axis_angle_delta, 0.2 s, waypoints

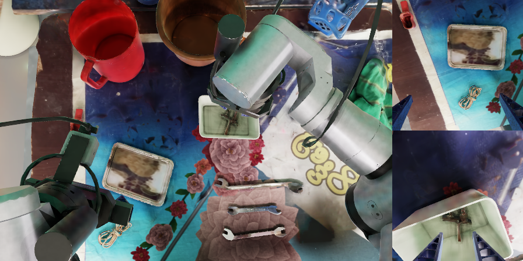R 418 -139 74, -1 -3 -100, -42 -91 4, 36. L 277 142 186, 19 -6 -98, -33 -94 0, 103. Camera 302 -20 848, 10 -4 -99, -8 -100 4

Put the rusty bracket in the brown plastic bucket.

right position: -0.2 -0.2 -3.8; rotation: -0.51 0.85 0.16 0.6; gripper: 3.5
left rotation: -0.61 0.33 -0.72 0.1
